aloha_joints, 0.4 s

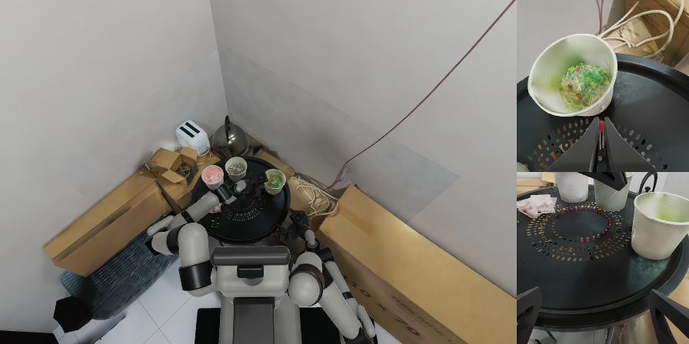R joints 59 51 22 -149 22 8 -27, 309 -122 89, 67 66 -34, 70 -71 1, 89. L joints -21 40 -45 -120 8 37 -29, 448 -21 123, 33 -66 -68, -94 -30 -17, 4. Camera -172 -37 1305, 51 3 -86, 1 -100 -2
[-0.367, 0.700, -0.790, -2.087, 0.147, 0.648, -0.501, 0.05, 1.023, 0.893, 0.377, -2.604, 0.384, 0.133, -0.477, 0.99]

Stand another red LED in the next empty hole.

[0.102, 0.856, -0.589, -2.134, 0.297, 0.139, -0.236, 0.03, 1.022, 0.893, 0.379, -2.599, 0.387, 0.135, -0.478, 1.00]
